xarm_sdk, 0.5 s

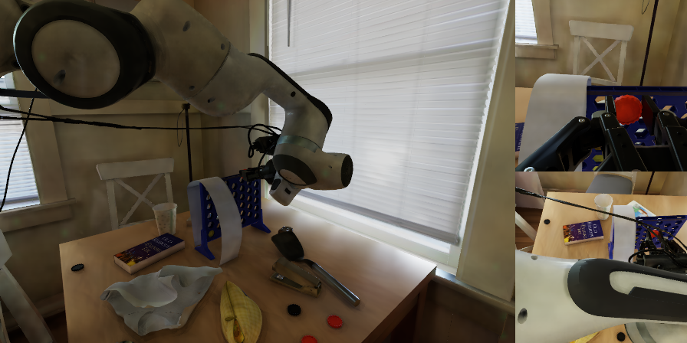R 715 60 275, 5 98 -17, 100 -4 5, 31. Camera 181 -517 461, 69 69 -23, 70 -71 -1
arm.set_servo_cartesian([714.8, 60.5, 275.2, 165.0, -79.9, 102.3])
arm.set_gripper_position(296)

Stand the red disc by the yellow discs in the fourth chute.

arm.set_servo_cartesian([729.0, 61.4, 273.8, 181.2, -83.7, 87.5])
arm.set_gripper_position(0)
